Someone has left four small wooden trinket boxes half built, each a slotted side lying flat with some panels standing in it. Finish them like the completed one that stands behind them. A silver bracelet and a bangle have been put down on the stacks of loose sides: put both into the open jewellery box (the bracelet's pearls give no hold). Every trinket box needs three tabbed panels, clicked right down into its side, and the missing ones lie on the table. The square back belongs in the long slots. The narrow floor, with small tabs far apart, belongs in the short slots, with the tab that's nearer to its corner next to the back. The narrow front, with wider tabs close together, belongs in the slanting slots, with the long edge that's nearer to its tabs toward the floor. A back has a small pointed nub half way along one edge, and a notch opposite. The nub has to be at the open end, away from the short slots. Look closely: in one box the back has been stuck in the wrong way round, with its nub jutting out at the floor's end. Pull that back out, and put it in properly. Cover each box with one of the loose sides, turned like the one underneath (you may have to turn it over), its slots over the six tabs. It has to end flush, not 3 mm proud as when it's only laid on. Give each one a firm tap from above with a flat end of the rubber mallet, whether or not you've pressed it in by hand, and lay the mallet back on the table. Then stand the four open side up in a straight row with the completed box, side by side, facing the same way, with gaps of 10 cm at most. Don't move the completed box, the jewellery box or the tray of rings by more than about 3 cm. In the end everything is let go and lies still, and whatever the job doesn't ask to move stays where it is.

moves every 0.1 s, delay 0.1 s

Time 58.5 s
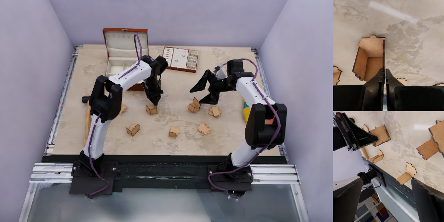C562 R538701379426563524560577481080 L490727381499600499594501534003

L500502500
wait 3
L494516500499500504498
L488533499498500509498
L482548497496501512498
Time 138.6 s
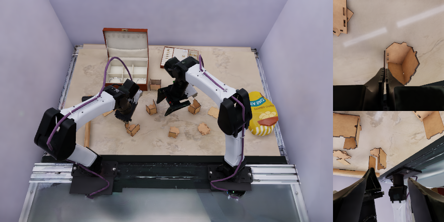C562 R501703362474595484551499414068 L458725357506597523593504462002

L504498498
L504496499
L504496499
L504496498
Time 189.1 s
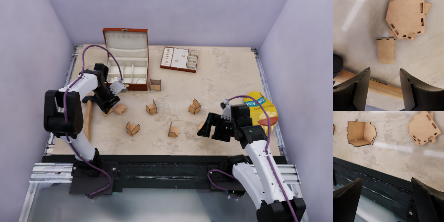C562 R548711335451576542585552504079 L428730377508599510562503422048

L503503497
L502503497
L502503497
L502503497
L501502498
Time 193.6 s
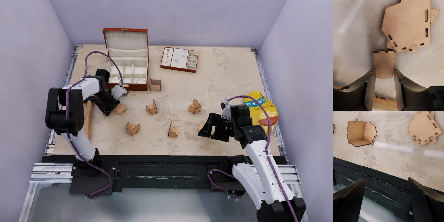C562 R548711335451577542585552504055 L429739376510599510563502422030

R469473532504505501492 L502460492496501499490
R454461540505502501495 L517451499502506492490
R447455545505502502500 L532448505508510485490
R444454544505502503500 L556449499512519475490
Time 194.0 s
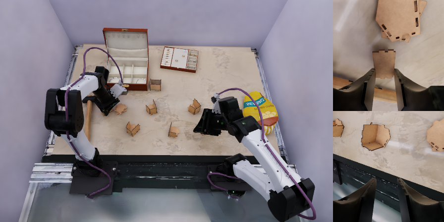C562 R537705340450578538585552507034 L429732375512599507562498422030

R443455542504501503500 L574449493513527468490
R445455540504501503500 L587448488515533463490
R444455539503500502500 L591447484515535461490
R448460537504500502500 L589448481515536461490
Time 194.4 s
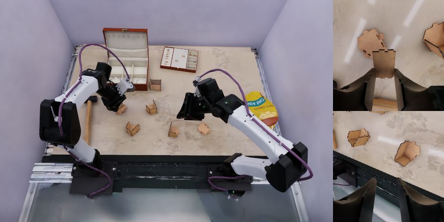C562 R518693351446577535584553512034 L448720374539591513542495410030

R453464533504500502500 L588449480515536461490
R464481526503501501500 L580454482514534465490
R470494521503502501500 L572457484514531468490
R480506514502502500500 L558463487512525474490
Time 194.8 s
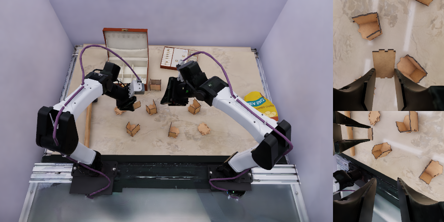C562 R503684361443574536582555517034 L472710369569573505510497401030

R485509510502502500500 L547467490510520478490
R490504509503503501500 L535473492508515483490
R494503507502503500500 L528477494506512486490
R497502506502503500500 L521481495505510490490
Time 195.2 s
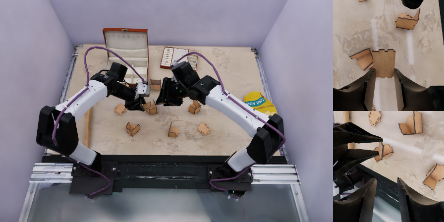C562 R498687362443575535582555517034 L484704367580560497494503400030

R498503506 L517485496504508492490
R499502506 L513487497503506494490
R499502506 L511487498503505495490
R499502506 L510487498502504495490
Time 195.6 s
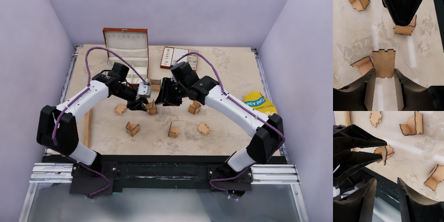C562 R498687362443574535582555516034 L487703366582557494490505401030

R499502506 L510487498502504495490
R500502505 L510487498502504495490
R500502503 L509488499502503496490
L506489501502502497490
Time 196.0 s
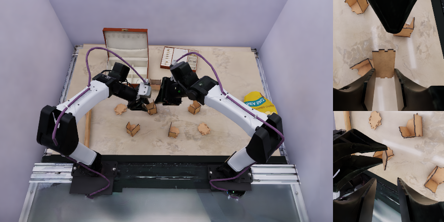C562 R498687363444574537582555516034 L488702365583556493488505401030

L503492502502501498490
R501502499 L501496501
R501502499
R501501498
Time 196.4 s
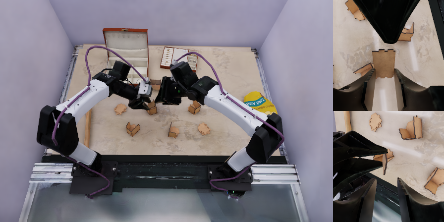C562 R497687364444574538582555515034 L489700365584554492486507401030

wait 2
R500500499499501501500
R499500500497503502500
R498500500496505504500
R497499501496506505500
R497500501496507506500
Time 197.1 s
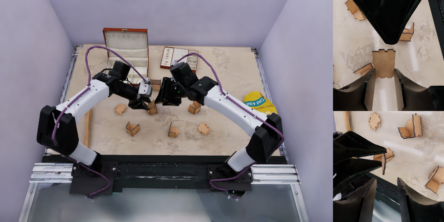C562 R497688363444574537582556512034 L490700365584554492486507401030

R497499501496507506500
R497497502496507507500
R497494502496507507500
R496494503497507507500
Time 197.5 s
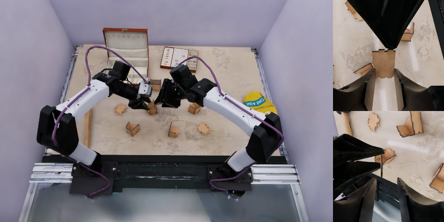C562 R497691363445575537581558503034 L490700365584554492486507401030

R495495504498507507500
R493498505499505506500
R490502505501503505500
R488503505501501503500
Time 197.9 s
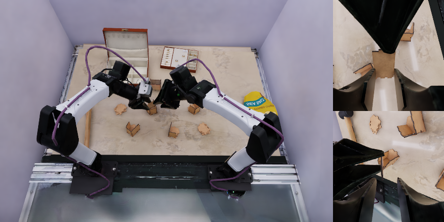C562 R496692363444574538579562496034 L490700365584554492486507401030

R487507504
R490509504
R494508503500500500500
R497504503
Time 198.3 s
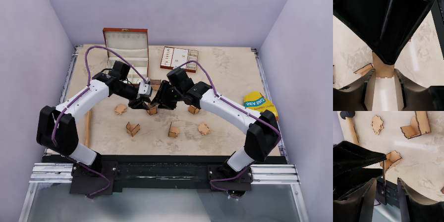C562 R493695364443573537578563496034 L490699365584553493486508401030

R498501503
R498500503
R498499502
R498500502
R499500502
R499500502
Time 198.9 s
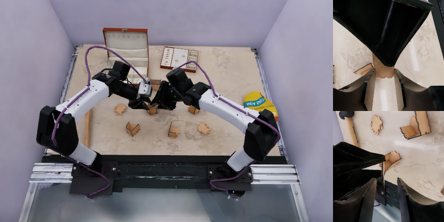C562 R492695364443573537578563496034 L490699365584553493486508401030

R499499502
hold
hold
R500498501501500500466
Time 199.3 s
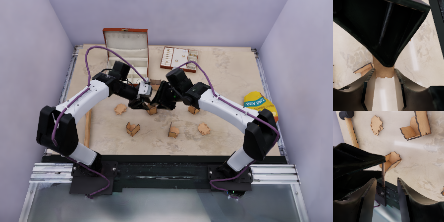C562 R492696364443573537578563496034 L489700365584554493486508401030

R500498501501500500466
R500498501501500500479
R503501500
R503501500
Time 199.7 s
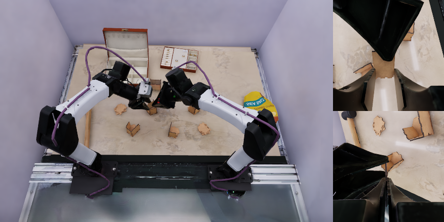C562 R491695364442572538577564497002 L489700365584554493486508401030

R503501500
R503501500
R503501500
R503501500
R503500500
R503501500
R503501500
R503500500
R502501500
R502500500
R502501499
R502501500
R502501499
R502501500
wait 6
L500500500500500500540
L500500500500500500540
L500500500500500500537
R493494500500500505499
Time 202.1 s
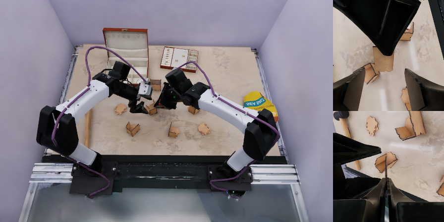C562 R494697364447576538581559496002 L489700365584554492486507401067

R490491501500499507499
R489490501500499507499
R490491501500500507499
R491492500500500506499 L500500500
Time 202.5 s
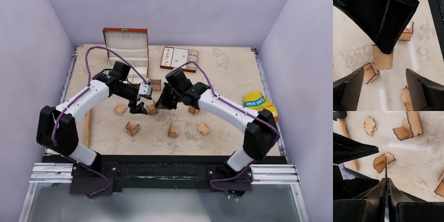C562 R494697364447576538581559497002 L489700365584554492486507401069

R493494500499500505499 L499500498500501500500
R496496500499500503499 L493497495499502500500
L486494492498503500500
L476486494496501500500
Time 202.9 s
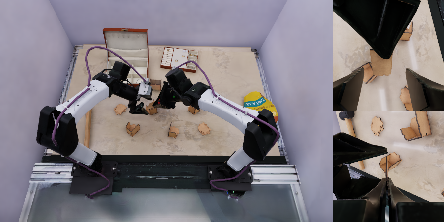C562 R492695364443573538578562497002 L489700364583555491486506401069

L469476499496499498500
R503502499 L473478504494490496500
R504504499499501498499 L479487503491482495500
R513506494496504493499 L486501495486477495500
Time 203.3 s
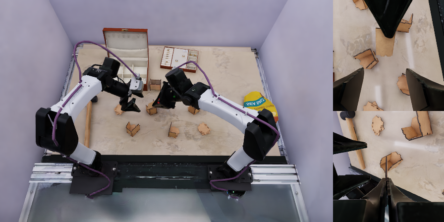C562 R492695364443573538578563497002 L479697367583555496493502400069

R522508490492506488499 L490510490483475494500
R538503481487511480499 L492512491485478495500
R551495477484515474499 L494512494487482496500
R561484474483519469499 L496508498491487497500
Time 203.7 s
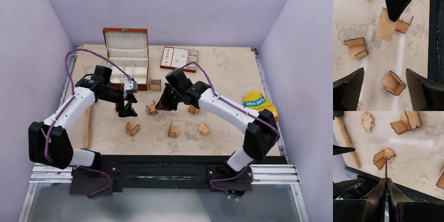C562 R496696362451580534582556488003 L475700362584553506515487402069

R569481469482521465499 L496507499493490498500
R577483465482522461499 L496507500496493499500
R582488463483523457499 L496507499497494499500
R576509467485521459499 L497505501499496500500
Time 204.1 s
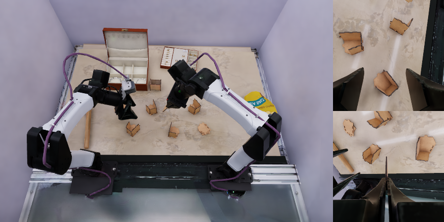C562 R509685357475591532587536467003 L474701360585552509523479405069

R569524473487520461499 L498504502
R544550485492513474499 L499503504
R520568497497507485499 L499503504
R511577498498502490499 L498503504
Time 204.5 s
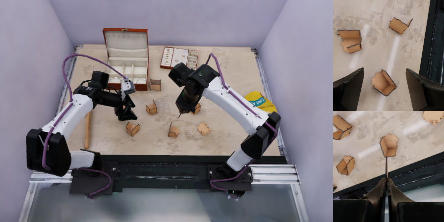C562 R523690350503597523586509450003 L474702359585552510525478406069

R505566501501501495499 L498503503
R504548502503500497499 L498503503
R506539501503500496499 L498503502
R509530499502500495499 L499502502
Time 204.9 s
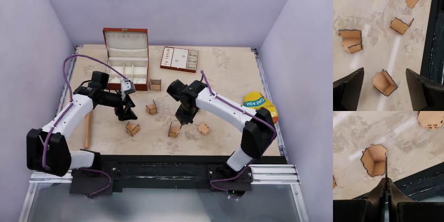C562 R525711349508598519586503449002 L473702360585552511526478406069

R511524497500500494499
R513518495500499493499
R515514494499499492499
R515511493498499492499
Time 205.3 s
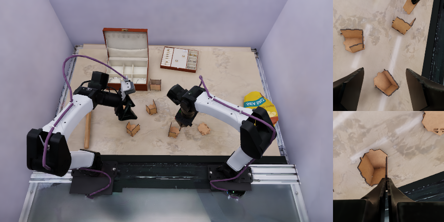C562 R525717349507598520586504449002 L473703360584552512526479406069

R515508494498499492499
R514507494499499492499
R514507494498499492499
R515507494498499492499
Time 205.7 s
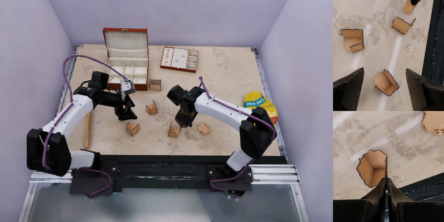C562 R525718349507598520586504449002 L473703360584552512526479406069

R515507493498499492499
R514506494498499492499
R511505495499499494499
R507503496499499495499
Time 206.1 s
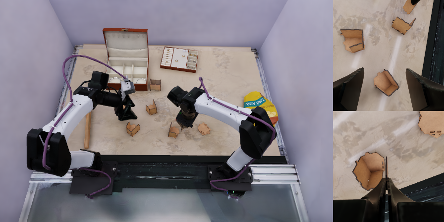C562 R527719348510597520586502449002 L473703360584552512526479406069

R505502497499500497499
R503501497
hold
hold
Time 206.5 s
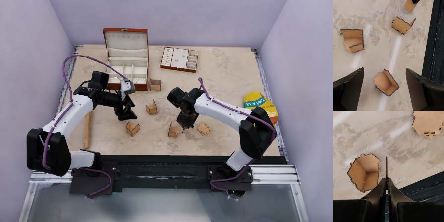C562 R528719348513597520586499449002 L473703360584552512526479406069

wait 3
R495502499
R491502499
R485503497
R481502498
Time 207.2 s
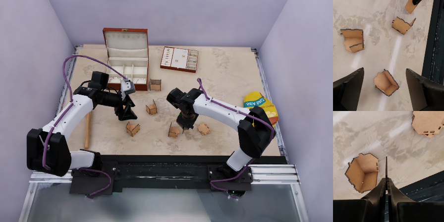C562 R528720347515597518586497450002 L473703360584552512526479406069

R483499500502501502499
R482497503503502503499
R482495506504502504499
R481495507504502504499
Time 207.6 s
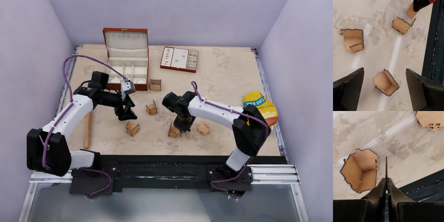C562 R525723344516597517587494451002 L473703360584552512526479406069

R483494508504501504499
R485496509504502504499
R487498509504502504499
R488498509504502505499
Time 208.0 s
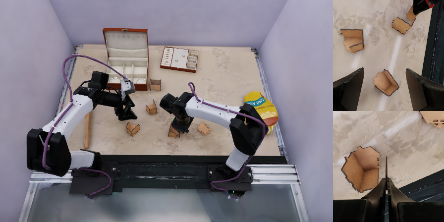C562 R524724343517597517587493451002 L473703360584552512526479406069

R488499508504501505499
R490500507504501504499
R491499506503501504499
R493499505503501503499
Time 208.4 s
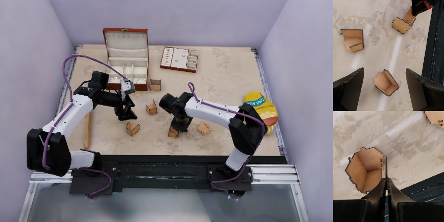C562 R522724344516597518587495451002 L473703360584552512526479406069

R494499505502501502499
R494499505502501502499
R494499504502501502499
R495499504502501502499
R495498504502501502499
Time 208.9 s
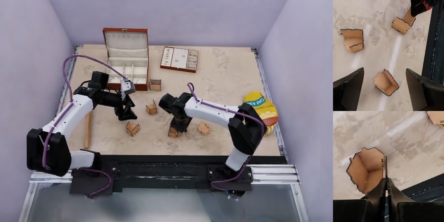C562 R522725344515597518587496450002 L473703360584552512526479406069

R496498503
R497498503
R498498502
R498498501
